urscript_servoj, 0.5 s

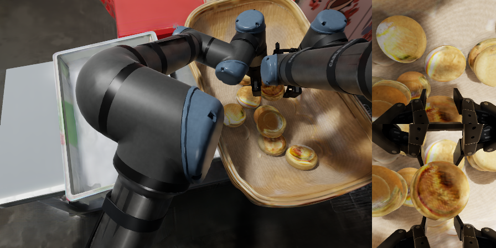R joints -85 -124 -108 -37 91 -78, 596 -372 112, 2 2 -100, 99 -12 2, 48. L joints -119 -145 -69 -49 75 -114, 607 -272 109, -2 -29 -96, 99 -12 2, 49. Camera 72 -11 894, 45 0 -89, -2 -100 -1
servoj([-1.4765, -2.1570, -1.8794, -0.6543, 1.5887, -1.3596]) # right
rq_move(116) # right
servoj([-2.0781, -2.5374, -1.1965, -0.8517, 1.3058, -1.9813]) # left
rq_move(113) # left

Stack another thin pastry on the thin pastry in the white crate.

servoj([-1.4187, -2.0862, -1.9093, -0.6905, 1.5891, -1.3026]) # right
servoj([-2.0477, -2.4447, -1.3028, -0.8424, 1.2999, -1.9494]) # left
rq_move(114) # left
